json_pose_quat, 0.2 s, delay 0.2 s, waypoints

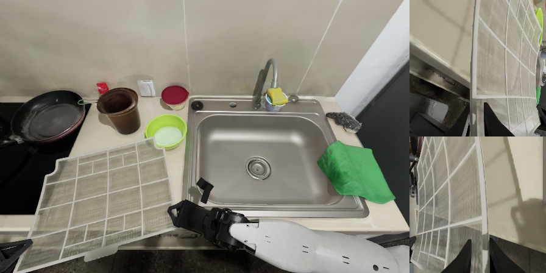R 326 145 106, 36 73 -58, -5 -60 -80, 17. L 233 518 112, 68 -45 -59, 35 -50 79, 13. Base. Head 0 54. Camera 160 60 712, 58 -1 -81, 0 -100 1
{"right": {"position": [0.326, 0.145, 0.106], "rotation": [0.433, -0.882, 0.103, -0.156], "gripper": 0.017}, "left": {"position": [0.233, 0.518, 0.112], "rotation": [0.374, 0.827, 0.331, 0.259], "gripper": 0.013}, "base": [0.000, 0.000, 0.000], "head": [0.000, 0.943]}

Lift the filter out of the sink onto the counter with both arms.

{"right": {"position": [0.326, 0.185, 0.086], "rotation": [0.442, -0.877, 0.098, -0.163], "gripper": 0.011}, "left": {"position": [0.233, 0.558, 0.092], "gripper": 0.007}, "base": [0.000, 0.000, 0.002]}
